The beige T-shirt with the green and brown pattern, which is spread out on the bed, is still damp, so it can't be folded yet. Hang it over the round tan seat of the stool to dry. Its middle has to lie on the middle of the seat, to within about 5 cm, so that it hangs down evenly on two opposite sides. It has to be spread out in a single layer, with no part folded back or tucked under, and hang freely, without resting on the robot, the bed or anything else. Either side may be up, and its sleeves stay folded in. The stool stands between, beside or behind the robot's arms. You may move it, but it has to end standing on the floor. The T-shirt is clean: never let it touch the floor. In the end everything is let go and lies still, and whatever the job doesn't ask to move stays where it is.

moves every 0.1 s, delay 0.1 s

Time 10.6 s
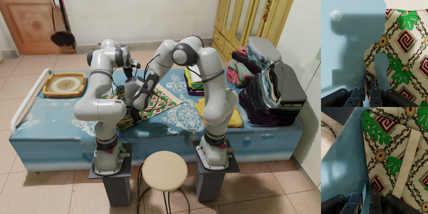C541 R460767516499600500440500580011e536617488 L440767640512599507559499419011e426649528

R502502498500500500491 L499503499500500501490
R502502498500500500491 L499503499500500501490
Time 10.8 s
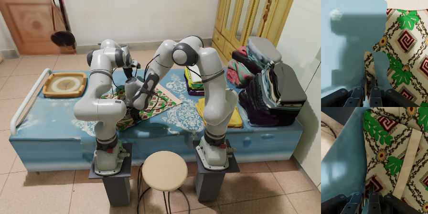C541 R460767516499600500440499580009e536617488 L440767640512599507559499420011e426649528

R502501498500500499491 L499503499
R502502498 L498503499
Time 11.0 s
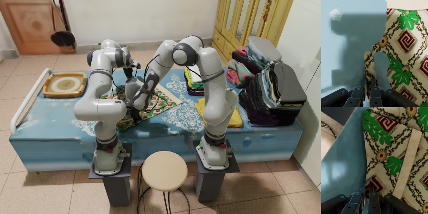C541 R460767516499600500440499580009e536617488 L440767640511599507559499420011e426649528

R502502498 L499502499
R502502498 L499502499
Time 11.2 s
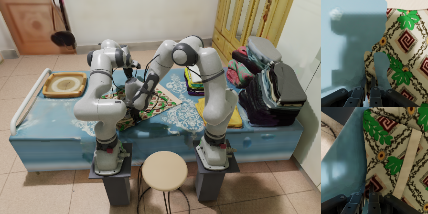C541 R460767516499600500441499580009e536617488 L440767640511599507559499420011e426649528

R502502498 L498502499
R502495499496499504491 L498496499503500496490
R503489499493499508491 L498489499506500492490
R504482500490500513491 L496482498510501487490
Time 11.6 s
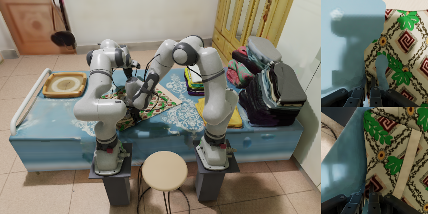C541 R460766516496600497440500580009e537616489 L440766640514598510560499420010e424648527

R505479500490500514491 L496479497511501485490
R506471500489500514491 L495472496511501485490
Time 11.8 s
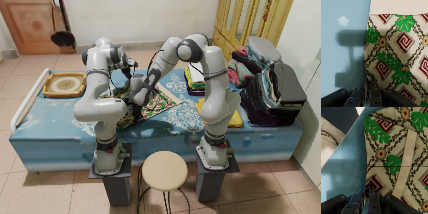C541 R461762517486599490441500580009e543614492 L440762640524596517560499420010e419643525

R506464500489499513491 L495464496510501487490
R504453498494499508491 L499452497506501493490
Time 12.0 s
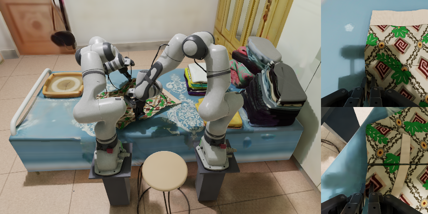C541 R462756518476596483441500581009e550611493 L438757639534591524559499420010e412639521

R502447496498499503491 L502445499502500498490
R501443491500500499491 L510443499
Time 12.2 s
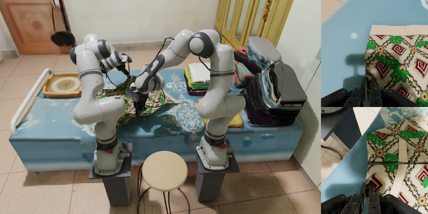C541 R462743518472594480441499580009e557606486 L438743639538589527559499419010e410632516

R505445492499501499491 L511445497500501500490
R509451491499502500491 L516450495500503500490
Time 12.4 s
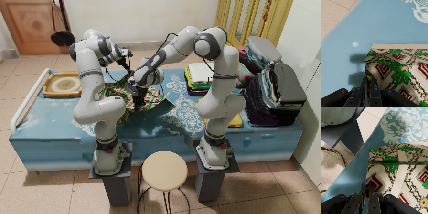C541 R462734517472594480441500581009e560603478 L440734639538589526559499419010e412627513

R510453488500503500491 L522452493500503500490
R512456484501503499491 L529455491500504500490
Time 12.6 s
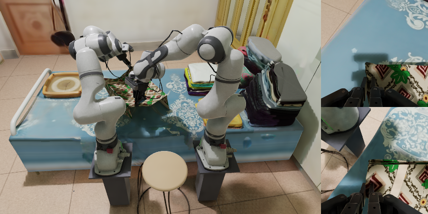C541 R464724515471594480443500582009e563600467 L444724637538589525557499418010e414623509

R513459483500504499491 L532458490500505501490
R514467483500504499491 L533466488499505501490
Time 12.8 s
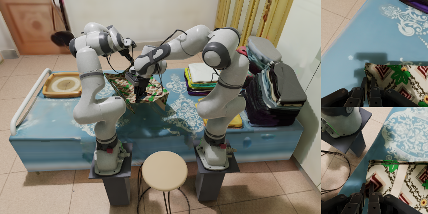C541 R467712512472594482446500584009e567599453 L453713634539589523553499415010e417618505

R514473483500504498491 L533470489499504502490
R507486489 L518485494
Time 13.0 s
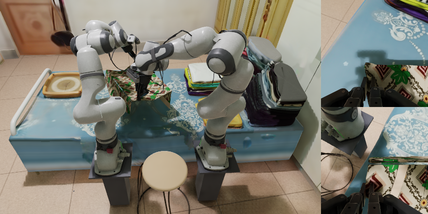C541 R470706509472595484449500586009e570600445 L460707632539590521550499413010e419616503

R502495495 L504495499
R500502500e498500499 L495501502
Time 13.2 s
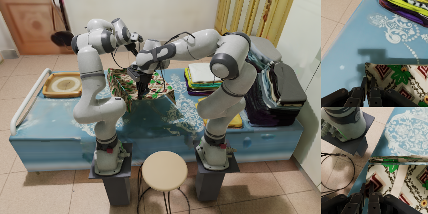C541 R470705508473595484450500587009e571600442 L461706631538590521550498413010e420615502

L498499503
R499499498 L502497503
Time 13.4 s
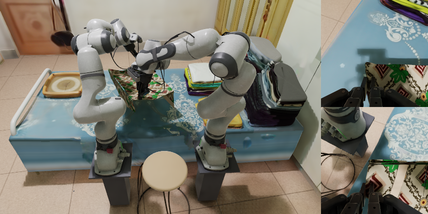C541 R471706508473595484450500587009e570600443 L461706631538590521550498413010e420616503

R500499497 L501498502
hold
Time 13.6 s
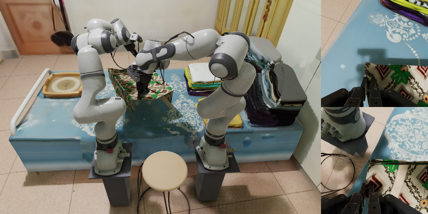C541 R470705508473595484450500586009e570600442 L461706631538590521550499413010e420616503

hold
hold
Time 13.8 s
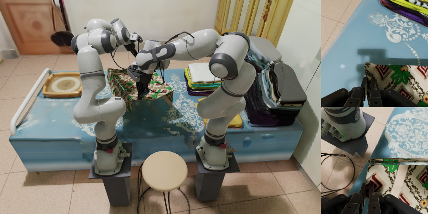C541 R470705508473595484450500586009e570600442 L461706631538590521550499413010e420616503

hold
hold
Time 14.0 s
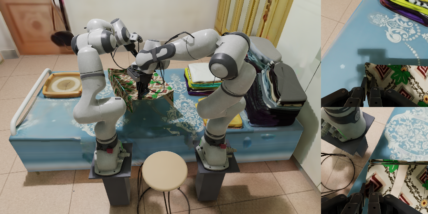C541 R470705508473595484450500586009e570600442 L461706631538590521550499413010e420616503

L499499501
hold
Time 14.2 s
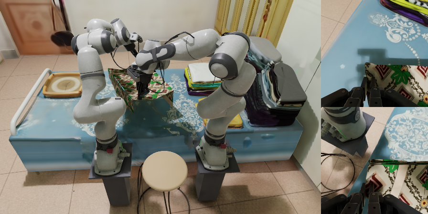C541 R470705508473595484450500586009e570600442 L461706631538590521550499413010e420616503

hold
hold
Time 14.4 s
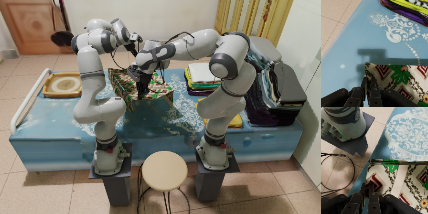C541 R470705508473595484450500586009e570600442 L461706631538590521550499413010e420616503

hold
hold
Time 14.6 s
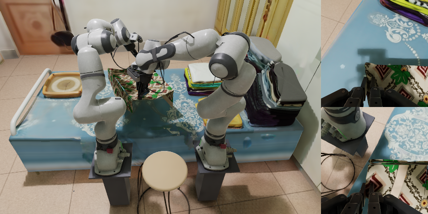C541 R470705508473595484450500586009e570600442 L461706631538590521550499413010e420616503

R504493493500502500491 L511492496500502501490
R508486488501504499491 L523485490500504501490
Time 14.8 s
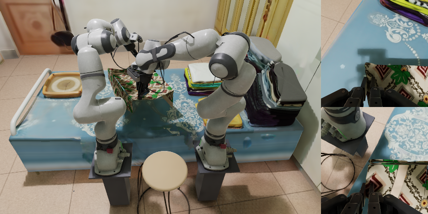C541 R471705508472595484450500587009e570600441 L462705631538590520550499413010e421615502

R508487488501503499491 L521486490500503501490
R506491487501502499491 L517489488500502502490
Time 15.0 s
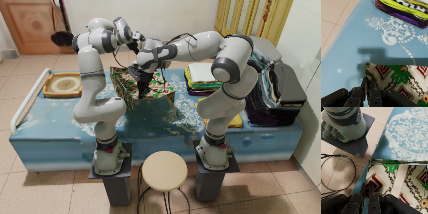C541 R473701504473595487453499588009e572602435 L469701628539590519547499412010e422614501

R506493486500503499491 L520492487499504502490
R509488482501505498491 L530487483499505502490
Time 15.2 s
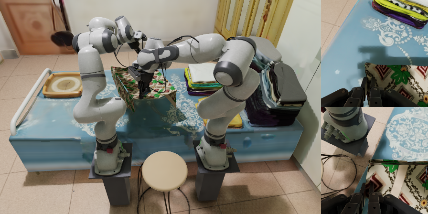C541 R474700502473595486455500589009e574603431 L472700626538591518544499410010e424613499

R506491487501503499491 L518491489
R505494488500502499491 L513495488500502501490
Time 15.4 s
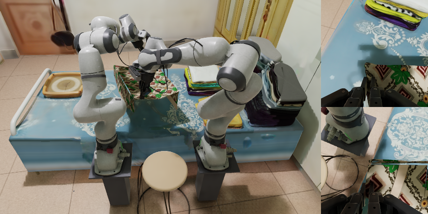C541 R475697499474596489457499590009e576604427 L477697623538591516542499409010e425612498

R505496485499504499491 L518496484500504502490
R506492478500505498491 L529491478500505502490
